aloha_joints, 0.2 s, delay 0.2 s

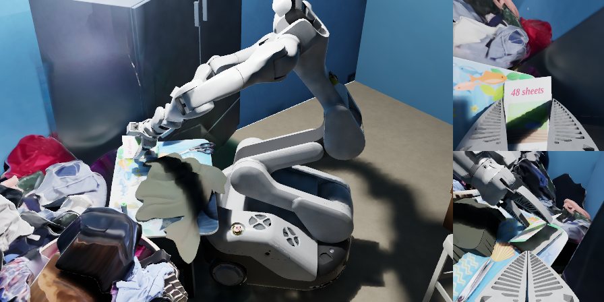R joints -46 -54 -30 -110 35 -25 24, 516 -62 57, 47 68 -57, 82 -57 0, 0. L joints -32 44 124 -102 -147 -14 16, 609 30 48, 54 -43 -72, 15 -79 59, 92. Base. Camera -26 1771 1263, 12 -82 -56, -99 -14 0
[-0.565, 0.776, 2.171, -1.783, -2.568, -0.252, 0.282, 0.77, -0.796, -0.948, -0.529, -1.913, 0.604, -0.429, 0.413, 0.00, 0.000, 0.000, 0.000]

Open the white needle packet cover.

[-0.552, 0.798, 2.170, -1.780, -2.566, -0.244, 0.240, 0.73, -0.783, -0.935, -0.541, -1.902, 0.597, -0.432, 0.413, 0.00, 0.000, 0.000, -0.001]
